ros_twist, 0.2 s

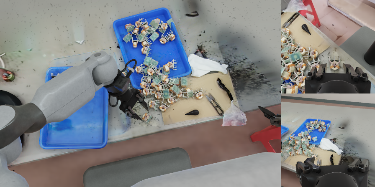R 290 -451 234, 74 31 -60, 37 -93 -2, 89. L 379 -65 43, -39 -41 -82, -72 70 -1, 45. Camera 111 6 1116, 31 -7 -95, -22 -98 0

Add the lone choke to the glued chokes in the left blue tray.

right_twist: {linear: {x: 0.000, y: 0.000, z: 0.000}, angular: {x: 0.00, y: 0.00, z: 0.00}}
right_gripper: {position: 0.089}
left_twist: {linear: {x: -0.019, y: -0.017, z: -0.067}, angular: {x: 0.00, y: 0.00, z: 0.00}}
left_gripper: {position: 0.044}
